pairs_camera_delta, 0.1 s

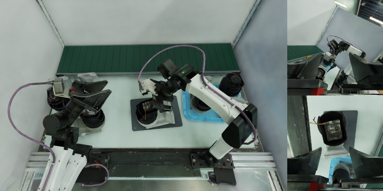R 75 31 851, -50 45 74, -8 -87 48, 86. L -139 -30 642, 64 -75 -14, 30 41 -86, 87. Camera 951, -2 -51 -86

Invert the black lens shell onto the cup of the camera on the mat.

R: position x=-14 y=+1 z=-2 rotation rx=-2.4 ry=-3.3 rz=-4.9 grip=+1
